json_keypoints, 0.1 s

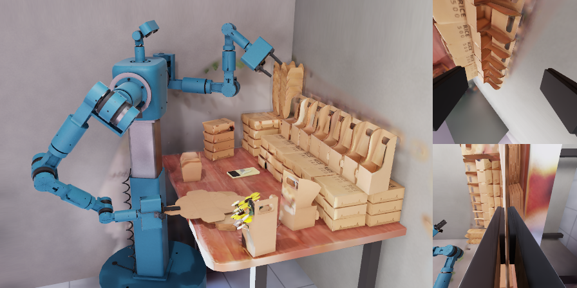R 188 -236 27, 93 36 -1, -1 0 -100, 2. L 589 222 557, 78 -17 -60, 61 42 68, 72. Camera 512 -1778 896, -9 93 -34, 99 10 0
{"right": {"points": [75.4, -278.9, 27.6, 187.7, -236.3, 37.7, 187.5, -236.3, 15.7]}, "left": {"points": [495.4, 242.9, 629.0, 617.3, 241.6, 588.3, 561.4, 203.3, 526.1]}}

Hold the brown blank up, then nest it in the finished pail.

{"right": {"points": [75.4, -278.8, 27.7, 187.7, -236.2, 36.8, 187.5, -236.2, 16.8]}, "left": {"points": [486.9, 215.4, 639.0, 609.0, 193.1, 605.4, 551.8, 174.7, 535.7]}}
